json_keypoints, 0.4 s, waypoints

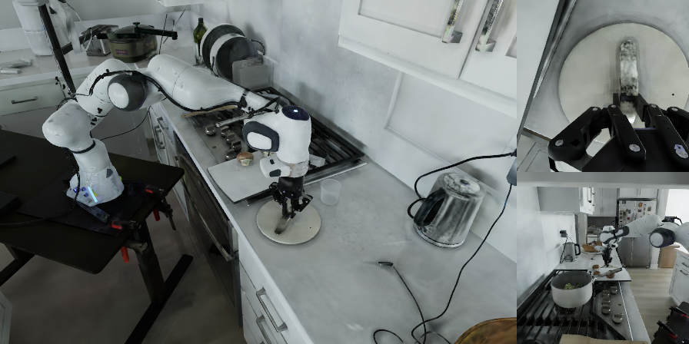R 771 -34 34, 0 0 -100, 97 -25 0, 24. Camera 905 -755 744, -25 76 -61, 95 31 0
{"arm": {"points": [770.1, -34.5, 153.7, 749.4, -28.7, 33.7, 791.8, -39.6, 33.8]}}

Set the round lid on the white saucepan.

{"arm": {"points": [763.5, -36.6, 223.4, 753.9, -33.6, 103.4, 773.3, -38.7, 103.4]}}
